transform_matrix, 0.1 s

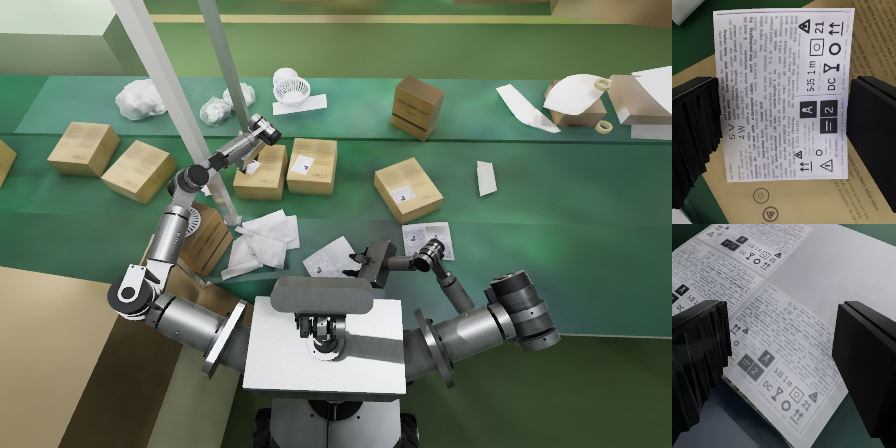R 274 -49 79, 26 66 -71, 94 -33 3, 51. L 651 343 137, 19 32 -93, 87 -49 1, 60. Camera -190 -36 1198, 48 3 -87, 4 -100 -2
right matrix: 0.213 0.943 0.256 0.274 0.678 -0.331 0.657 -0.049 0.704 0.034 -0.710 0.079; gripper: 0.051
left matrix: 0.455 0.870 0.192 0.651 0.808 -0.494 0.322 0.343 0.375 0.009 -0.927 0.137; gripper: 0.060

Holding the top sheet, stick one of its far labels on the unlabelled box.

right matrix: 0.160 0.948 0.275 0.284 0.699 -0.305 0.647 -0.056 0.697 0.089 -0.712 0.082
left matrix: 0.463 0.865 0.193 0.650 0.803 -0.501 0.321 0.344 0.374 0.006 -0.927 0.125; gripper: 0.055
